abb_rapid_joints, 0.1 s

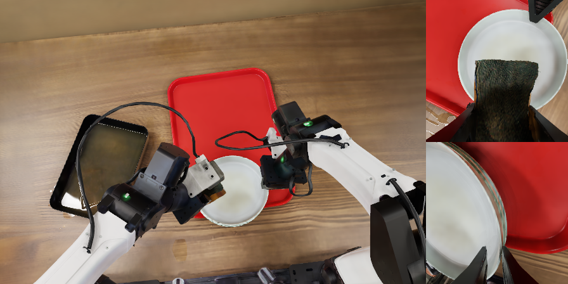R joints 15 94 54 -55 -21 15, 221 -125 68, -18 33 -93, -4 -94 -33, 15. L joints -37 73 46 -36 16 20, 206 35 132, 18 -49 -85, -86 -49 10, 45. Camera 66 12 861, 33 -2 -94, -10 -99 -1
T_ROB_R: MoveAbsJ [14.7,94.0,53.9,-54.8,-21.3,15.0], vmax, fine, tool0;
T_ROB_R: g_MoveTo 15.3;
T_ROB_L: MoveAbsJ [-36.7,73.1,45.7,-35.6,16.3,19.8], vmax, fine, tool0;
T_ROB_L: g_MoveTo 44.5;

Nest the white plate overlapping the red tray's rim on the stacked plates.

T_ROB_R: MoveAbsJ [11.7,92.4,57.2,-57.9,-21.2,11.8], vmax, fine, tool0;
T_ROB_R: g_MoveTo 41.1;
T_ROB_L: MoveAbsJ [-25.4,53.9,37.5,-46.5,20.1,33.3], vmax, fine, tool0;
T_ROB_L: g_MoveTo 41.5;
